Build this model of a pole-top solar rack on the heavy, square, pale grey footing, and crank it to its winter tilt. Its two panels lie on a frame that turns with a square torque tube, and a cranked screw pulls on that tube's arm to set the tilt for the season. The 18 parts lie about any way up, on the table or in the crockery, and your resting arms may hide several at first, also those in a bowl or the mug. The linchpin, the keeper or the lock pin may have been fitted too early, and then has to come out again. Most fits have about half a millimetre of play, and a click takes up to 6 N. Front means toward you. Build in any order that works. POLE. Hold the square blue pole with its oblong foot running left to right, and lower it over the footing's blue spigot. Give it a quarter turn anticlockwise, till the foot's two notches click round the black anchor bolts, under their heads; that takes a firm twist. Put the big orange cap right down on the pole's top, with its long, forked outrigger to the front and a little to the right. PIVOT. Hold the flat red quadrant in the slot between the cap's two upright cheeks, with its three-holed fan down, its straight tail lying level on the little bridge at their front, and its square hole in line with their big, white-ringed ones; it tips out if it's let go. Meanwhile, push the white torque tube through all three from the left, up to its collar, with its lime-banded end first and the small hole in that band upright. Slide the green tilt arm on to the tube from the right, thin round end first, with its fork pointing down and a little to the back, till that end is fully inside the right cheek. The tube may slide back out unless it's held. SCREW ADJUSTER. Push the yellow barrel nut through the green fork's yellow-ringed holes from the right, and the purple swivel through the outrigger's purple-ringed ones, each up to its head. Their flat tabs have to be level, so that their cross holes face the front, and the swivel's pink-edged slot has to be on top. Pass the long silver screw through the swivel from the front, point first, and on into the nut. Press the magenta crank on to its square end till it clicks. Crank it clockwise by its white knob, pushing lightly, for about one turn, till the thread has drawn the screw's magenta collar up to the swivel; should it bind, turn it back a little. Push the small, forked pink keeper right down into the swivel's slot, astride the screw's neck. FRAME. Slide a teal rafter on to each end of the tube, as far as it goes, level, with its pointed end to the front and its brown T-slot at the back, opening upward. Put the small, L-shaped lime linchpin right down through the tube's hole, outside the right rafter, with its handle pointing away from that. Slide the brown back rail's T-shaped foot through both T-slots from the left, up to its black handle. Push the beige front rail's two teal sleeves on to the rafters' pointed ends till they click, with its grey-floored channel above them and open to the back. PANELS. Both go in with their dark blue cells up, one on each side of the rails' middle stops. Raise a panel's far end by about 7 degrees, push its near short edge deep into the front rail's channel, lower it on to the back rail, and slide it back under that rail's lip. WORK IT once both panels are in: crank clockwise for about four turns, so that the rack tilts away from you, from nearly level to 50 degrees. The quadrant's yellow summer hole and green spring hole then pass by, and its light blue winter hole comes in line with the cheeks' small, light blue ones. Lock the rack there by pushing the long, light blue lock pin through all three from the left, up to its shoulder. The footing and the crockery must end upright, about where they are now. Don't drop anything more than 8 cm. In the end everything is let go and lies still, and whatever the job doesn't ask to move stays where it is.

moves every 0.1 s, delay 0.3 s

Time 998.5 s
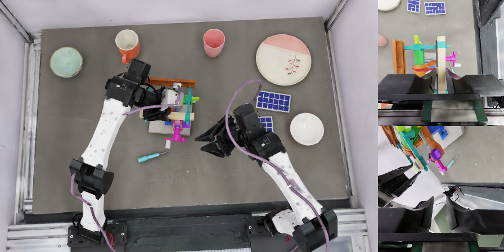C575 R506805317431569521547564439033 L482809340570570491495492400025

L500501505503499500490
L500501505503499500490
L500501505503499500490
L500499505503499500490
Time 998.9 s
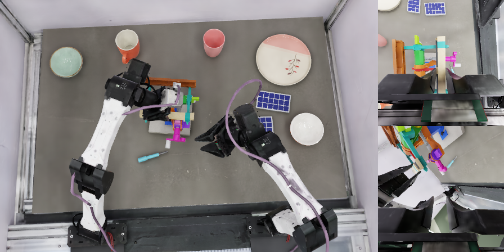C575 R506805317431569521547564439033 L482809340571570491496492400025

L500498505503499500490
L500498505503499500490
L500500502501499500490
L500501500500500500490
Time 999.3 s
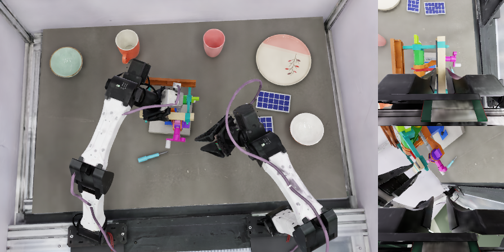C575 R506805317431569521547564439033 L482810340571570491496492400025

hold
L500501500500500500516
L500501500500500500516
L500501500500500500515
L500502493497500501500
L501502492496500501500
L500502492496500501500
L501501493497500501500
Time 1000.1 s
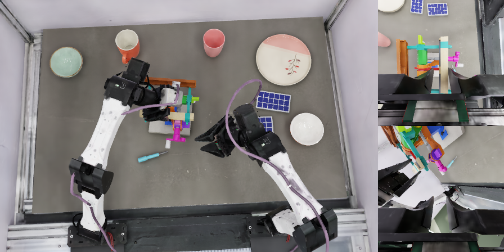C575 R506805317431569521547564439033 L482809342571570493496495400041

L501501493497500501500
L500501493497500501500
L500500493
L500500494
